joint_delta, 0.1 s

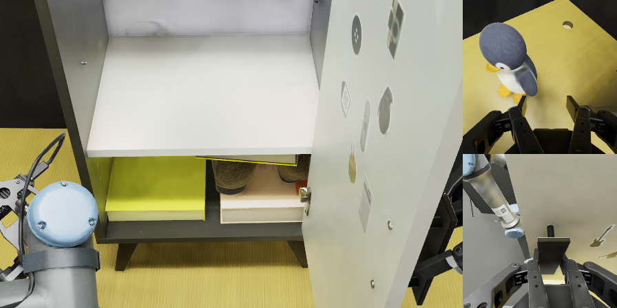R joints -64 -56 -105 -86 136 -61, 241 -138 524, -7 76 -64, 100 9 1, 32. L joints -79 -79 -135 -29 109 -41, 449 353 198, 37 39 -84, 80 -59 8, 65. Camera -110 38 1013, 70 1 -72, 2 -100 0

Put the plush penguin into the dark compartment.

R500500500500500500468 L579496528399428382501
